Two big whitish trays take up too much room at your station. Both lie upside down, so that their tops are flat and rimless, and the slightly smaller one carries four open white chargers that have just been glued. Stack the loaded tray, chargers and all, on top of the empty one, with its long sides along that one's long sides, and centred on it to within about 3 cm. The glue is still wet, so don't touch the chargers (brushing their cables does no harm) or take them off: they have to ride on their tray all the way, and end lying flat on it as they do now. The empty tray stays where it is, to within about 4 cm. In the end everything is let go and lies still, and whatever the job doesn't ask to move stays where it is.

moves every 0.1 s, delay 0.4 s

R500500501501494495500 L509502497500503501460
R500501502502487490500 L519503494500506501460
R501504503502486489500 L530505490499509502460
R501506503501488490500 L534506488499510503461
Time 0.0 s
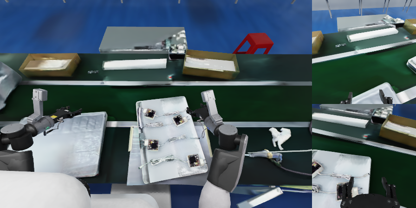C560 R555654340481558579597497526071e550647217 L392658338522560577596497474071e393645213

R500505503501491492500 L532506489499509502472
R500505504501491492500 L532506488499509502489
R500505506501490492500 L534506488499510503500
R501504507501490491500 L536507487499510503500
R501504508501490491500 L536506488499510502500
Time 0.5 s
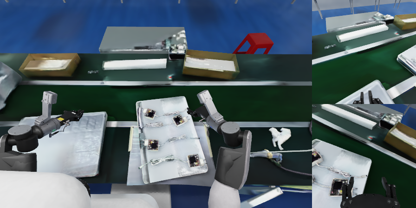C560 R555654342475558578588481543071e557644217 L404660335529562573593500463006e393644210

R501505509501489491500 L537506487499511502500
R501505510502490492500 L535506487499511502500
R502504511502490492500 L536507487499511503500
R501505511501490491500 L536506488499511503500
R502505511501490491500 L536505488500510502500
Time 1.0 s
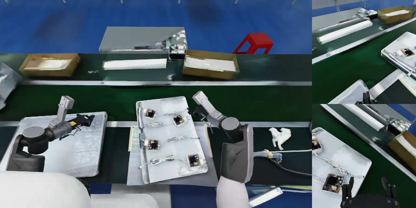C560 R555656345469560574574467558071e565640221 L422663328539564566584503446000e391643207

R501505511502490492500 L535505488500510502500
R502505512502490492500 L536505488499511502500
R501505511501490492500e516486514 L536504488499511502500
R502504512501490491500e516485514 L535505489500510503500
R503505512502490491500 L536505488499510503500
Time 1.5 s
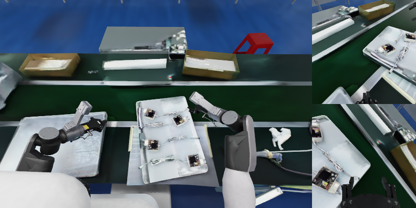C560 R555658351465562570557455569071e571635227 L439667322547567557573506432000e389642209

R502505512502490491500 L535505488499510502500
R502505512501490491500 L535505489500511502500
R502504514502489491500 L535506488499511503500
R502503513502491492500 L531505489499509502500
R502505513502489491500e506487519 L526504492500508501500e509504511
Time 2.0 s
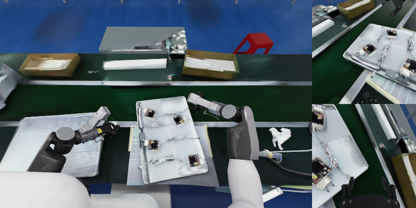C560 R556661356462565565536445576071e576630234 L457669316553570547560508420000e388643214

R501505514502487490500e506485521 L523504493500507501500
R504503511501492492500 L516502495499504501500
R503502511502491492500 L507500498
R501504511502488490500 L502499500
R501502509501492493500
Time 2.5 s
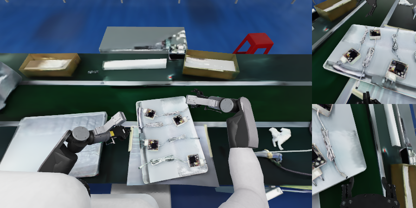C560 R555664361460569560514439578071e578626242 L469672312557573539548509413000e389644220

R499501508502492494500
R500503507502491493500
R499503508502491493500 Le505502497
R499501506501495496500 Le506502496
R499501505501493494500
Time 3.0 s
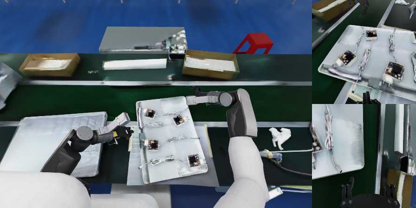C560 R557665366461573556489436576071e578621250 L472672311557573537546509412000e391644221

R500502505502489491500e501489512
R499501505502491493500e501490511
R502500504502490491500
R502501503502487489500
R500499503501492493500
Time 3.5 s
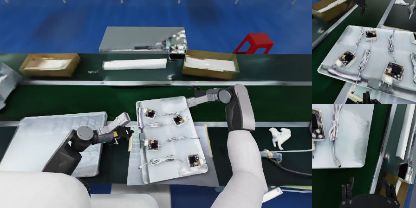C560 R556667369461576552470436571071e577619255 L473672311557573536546508411000e392645221

R498499502501497498500
hold
hold
hold
hold
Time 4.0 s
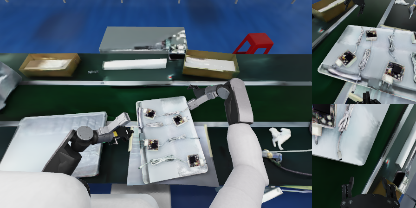C560 R557667370464579549453439564071e577616259 L472672311557573537546509411000e392645221

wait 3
R500507499 L500507500
R500514498 L499514499
R499525497 L499524499
R498531498 L500530499
R498533498 L501532499
R498530498 L501530498
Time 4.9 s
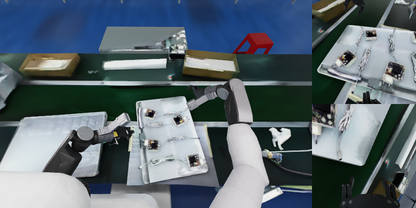C560 R557668370464579549452439563071e577616259 L472674311557573537545509411000e392645220

R497523498 L503523498
R496518499 L504517498
R494511499 L506510499
R493506499 L507507500
R493502499 L508503500
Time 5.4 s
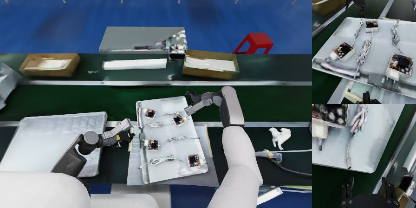C560 R556683369464579549452439563071e574619259 L472688311557573537546509412000e395646216

R492500500 L507500501
R491500501 L506499499
R488499502 L505499496501501500500
R486499504500498501500 L503499492501502500500
R482499505500496501500 L502499488500503500500
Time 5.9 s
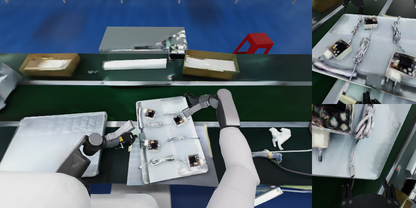C560 R554686369464580548452440564071e572620259 L475692311557573536546508411000e397646216

R477498507500494501500 L502500484500503500500
R474498508500493501500 L504499481500504500500
R468497510501493501500 L506499476500505499500
R462497510501492501500 L509498473500506499500
R459497508500491502500 L509498471499506499500
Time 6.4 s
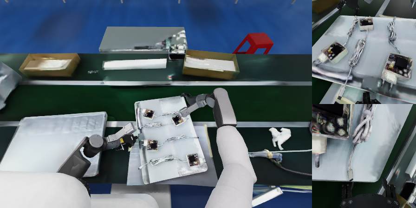C560 R549687370463580546449440562071e570620262 L476692307558573536544509411000e396646214

R458496507500491502500 L509497472500506499500
R457496505501491502500 L509497473500506499500
R455496504501490502500 L511497472500507499500
R457498501500490501500 L511497474501506499500
R457498499500491501500 L511497475501506499500
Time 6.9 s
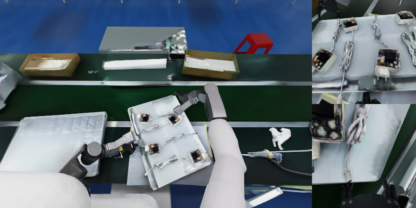C560 R535687374458581541442441556071e563619268 L477692296560574531537509407000e392643208

R457497497500491502500 L513497476500506499500
R458497496500490501500 L513497477500505499500
R459498494500491501500 L514496479501505499500
R458498493500491501500 L514497480501505499500
R462498491500491501500 L514497484501505499500
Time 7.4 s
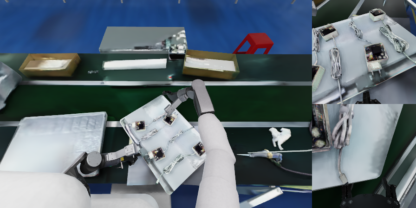C560 R519687374452580535436440548071e557619273 L481692284563574524528508404000e389641204

R465497491500492502500 L513496487501504500500
R473498492500494501500 L510496491501503500500
R476498493500495501500 L510495494501503499500
R481498494500496501500e500497502 L508496496
R485499494500496501500e502497502 L506496498
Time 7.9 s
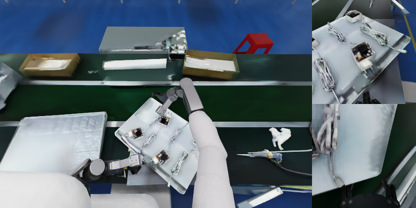C560 R503687371448580528430440539071e551619276 L487692273565574519520507402000e388640202

R495498500 L501496499
R500497504 L498495497
R503488506 L496489497
R505478507 L494485497
R513465504501502501500 L490476500498496497500
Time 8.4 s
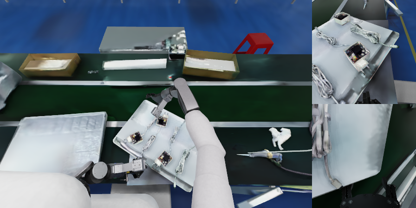C560 R495686369445580525428440534071e550618277 L490692269566574516516507402000e388640201

R522456500502503501500 L487470502495491494500
R535460487502504501500e545497478 L480468508494489494540
R541466476502504501500e552497469 L477468512493489494540
R541481472501504499500 L478475516495491495540
R532488473501504500500 L482482518497493496540
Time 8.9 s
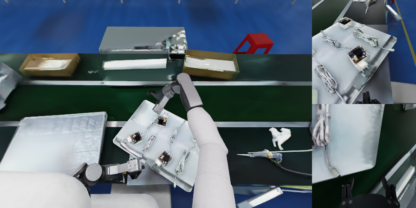C560 R499675369445580525428440535071e555616276 L487683269568571518522504403000e386638198

R528490474501504501500 L484485518497493496529
R521493482 L489489513498495497517e506502497
R521494482501503500500 L490491514497495497500
R521493477501504501500 L490490518496494496500
R527494472501505501500 L487489523497493496500
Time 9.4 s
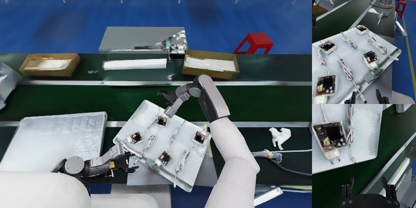C560 R513665358445578529431438538071e573615263 L478672275571567522536492407060e385636194

R520496480501503501500 L490492517498495497500
R520497479501503500500 L492494519498495497500
R520496475501505501500 L492494522497494497500
R525497470501505501500 L490493526496493497500
R519499478500503500500 L493494519498495497500
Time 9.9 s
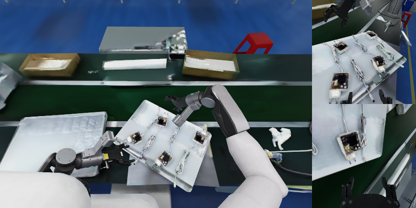C560 R524662347446577534435436541071e585612250 L472667282573564525544484411070e389638194

R520500477500504499500 L494495520498495497500
R519498474501505501500 L495495522496494496500
R525500468500504500500 L494494527497493496500
R519502476 L495495520498495497500
R519503476499503499500 L496497520498495497500
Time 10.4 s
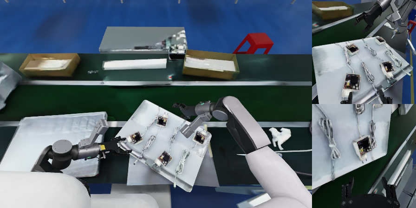C560 R533660335446575539440434544071e594601235 L468665292574561528551476418070e393642200

R518500473501505501500 L497497524497494496500
R524505465499504499500 L496497528496493496500
R519507471497502498500 L497497521497495497500
R518505474498503498500e492457502 L498497521498495497500
R518502472500503500500e490457500 L499498524497494496500
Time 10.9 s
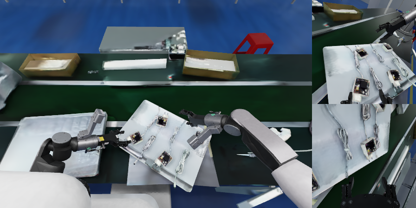C560 R542659323447571546446430546071e599579226 L466664303575558532558467425070e397645206

R522506464499503499500 L499498528496494496500
R517504475499503499500 L499498520498496497500
R515502477500502499500 L499498520498495497500
R517501474501502500500 L500500524496494496500
R520504467500503500500e494486487 L501499528496493495500
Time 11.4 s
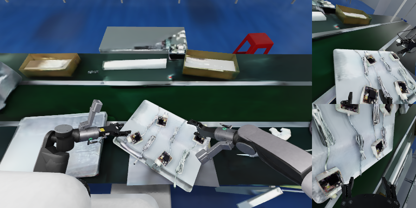C560 R551661308449572547448431550071e596555224 L465663315575556536563459434070e403648214

R515502477e497494486 L501498521498495497500
R512500482 L502499518498495497500
R511500483501501500500 L501500518497495497500
R512503481 L502500517497495497500
R510502484 L501499514498496497500
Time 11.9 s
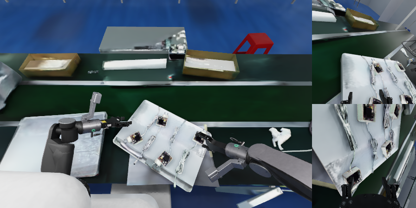C560 R559663295451572549450431552071e593547222 L465664325574554540566452442070e410649221

R508501488500501500500e499499490 L501499511498497498500e501500507
R508501490e500501489 L500500509498496498500e500500506
R506500495 L501501507498497498500
R504500496 L502500505498497498500
R504500496 L501499506498497498500
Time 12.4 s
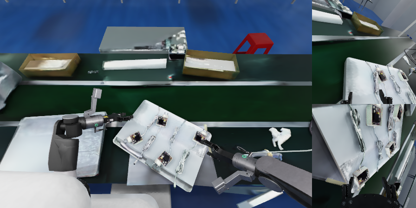C560 R563664287451572550450430552071e592544219 L466664332574552543567446449070e415650225

R505500496 L501499506499497498500
R506500496 L500500506498497498500
R506501496e500501492 L501499505498497498500e491500503
R504500498e500502492 L500499503e489500503
R501499502
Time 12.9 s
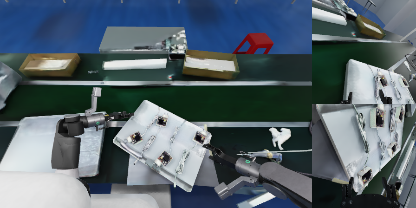C560 R565664283451571550451430552071e592544217 L466665335573551545568442456070e417650227

hold
hold
hold
hold
hold
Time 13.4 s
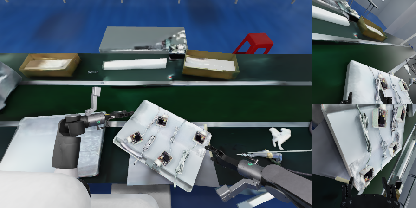C560 R566665282452572550451430552071e592546215 L466665336573550547568440459070e415649227

hold
R498509500500502500500 L501510503500501500500
R497519499 L502521505500502500500
R495527499 L501530502
R498532499 L501532500e486499497
R499531499 L501532498e485499496
R500529498 L499532497
R501518498 L499520497
R500513499 L501514497
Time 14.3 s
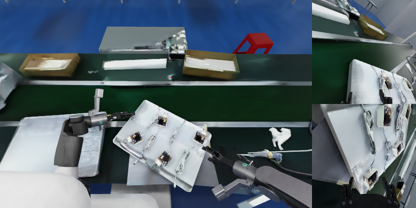C560 R565672283453571551451430552071e595551217 L467672338574550546567440457070e413649228

R500513500 L502513498
R496512501 L504513496
R495509501 L506509495e494499497
R494504503 L508504495e494499497
R494501504 L506504494
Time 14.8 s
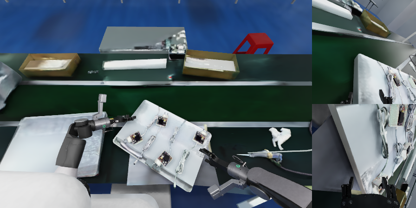C560 R565682283452571551452430553071e598560219 L467683338573550546568440457070e409649227

R493498505 L506501495
R493496506 L507499496
R494496506 L508499495
R494496506 L509499495
R493495507 L510499494e495499499
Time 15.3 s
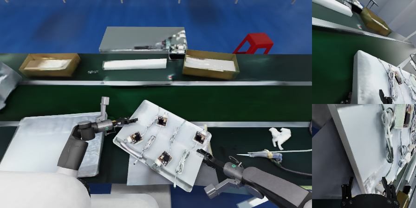C560 R562686283453572550451431554071e599563220 L469686336573551546568440458070e408649226

R492494507 L511499494e494499499
R491494507 L511500492
R490493507 L512499492
R490493507 L512499492499502498500
R490493507502500502500 L512499492499503498500
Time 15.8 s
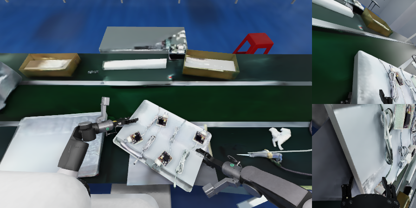C560 R562686283454574550451432554071e599563220 L470686336572551547570441458071e408649225

R490493507502500502500 L512499492499503498500
R490493507502500503500 L512499492499503498500
R490493507502499503500 L511499492499502498500
R490493507502499503500 L511499492499502498500
R490493507502499503500 L512499492499503498500
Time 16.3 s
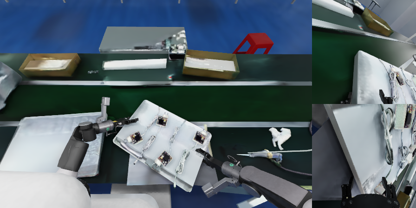C560 R562686283455574550450433555071e599563220 L470686336571552548570442458071e407649225

R491493507502499503500 L512499492499503497500
R491493507502499503500 L512499492499503497500
R491493508503499503500 L511499492499502497500
R491493508503499503500 L511499492499502498500
R491494508503500502500 L511499492499503498500
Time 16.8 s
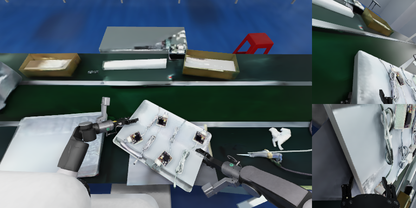C560 R562686283455574550450433555071e598563220 L470686336571552548570443458071e407649225

R490494507502500502500 L512499492498503498500
R490494506502499503500 L512499492498503497500
R489494505502499503500 L512499492499502497500
R490494506502499503500 L512499492499502497500
R490494506502499503500 L512499492499502497500
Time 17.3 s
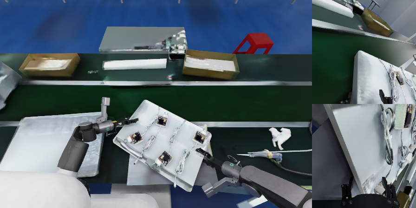C560 R562686284455574550450433555071e599563220 L470686336571552548570443458071e407649225

R490494506502499503500 L511499492498503497500
R490494506502499503500 L511499492498503498500
R489494506502499503500 L512499491499502498500
R488494506502499503500 L513499490499502497500
R487494507502499503500 L514498489499502497500
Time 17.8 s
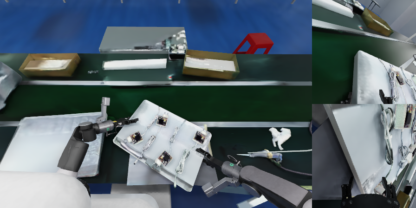C560 R562686284455574550450433555071e599563220 L470686336571552548570443458071e407649225

R486493508502499503500 L515497489498503497500
R485492509502499503500 L516496489498502497500
R484491511502498503500 L517495488498502497500
R484490514502497504500 L518493488499502496500e499500495
R484489517503497504500 L519492487499501495500e498500494
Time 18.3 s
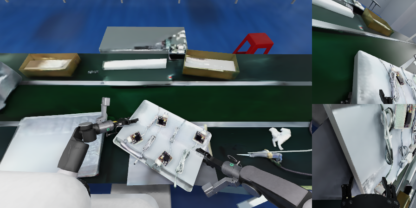C560 R562686284455574550450433555071e599563220 L469686336570552548571443458071e407649224

R485488522504496504500 L521489487499501496500
R486487525504495504500 L522485487499501495500
R488485529504494504500 L523479487500500494500
R488483531505494505500 L523475486500499493500
R486481531505494505500 L523469488500499493500e507501490
